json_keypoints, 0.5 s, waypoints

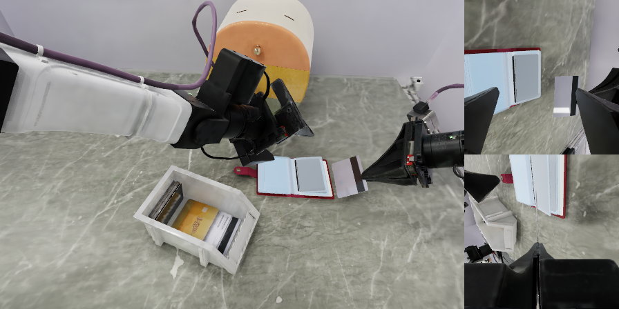R 315 -277 89, 38 70 -61, -9 -63 -77, 0. L 378 -133 97, 52 -65 -55, -3 -66 75, 91. Camera -14 -20 501, 66 -1 -75, 1 -100 3
{"right": {"points": [269.8, -360.1, 161.9, 315.9, -270.2, 96.4, 314.1, -283.0, 80.7]}, "left": {"points": [316.0, -54.2, 162.4, 376.7, -169.3, 138.6, 380.2, -96.3, 54.7]}}

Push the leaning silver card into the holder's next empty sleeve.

{"right": {"points": [305.8, -330.8, 143.6, 350.0, -235.0, 85.5, 349.2, -246.6, 69.2]}, "left": {"points": [314.6, -59.7, 155.5, 376.0, -174.4, 131.6, 378.9, -101.2, 47.6]}}
